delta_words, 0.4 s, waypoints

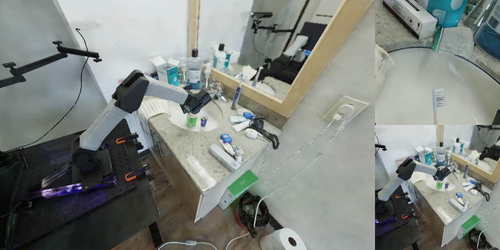R 6 499 672, -28 37 88, 87 -28 40, 41. Camera 518, 1 70 72, 100 -1 0

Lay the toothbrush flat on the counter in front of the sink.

R right 2 down 38 away 31 tipnear 1 cw 1 tipright 1 close 1
